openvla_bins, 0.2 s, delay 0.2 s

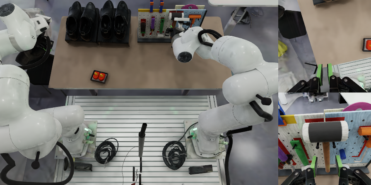R 220 -396 1220, 0 -66 75, 100 2 2, 38. L -497 -241 1090, 2 22 98, 99 16 -6, 10. Camera 1175, 0 -39 -92

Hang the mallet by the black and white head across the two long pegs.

135 140 115 128 128 128 120 128 128 128 128 128 128 30
